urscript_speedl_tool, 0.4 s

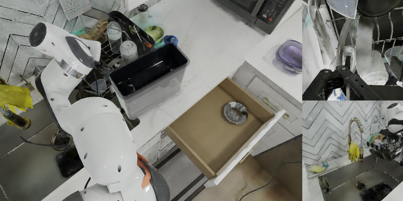R -193 700 528, 31 87 39, -60 -14 79, 66. Camera 1118, 0 89 45, 100 0 0

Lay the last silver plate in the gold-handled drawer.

speedl(in_tool([0.004, 0.018, 0.040, 0.00, 0.00, 0.00]), a=5)
rq_move(64)
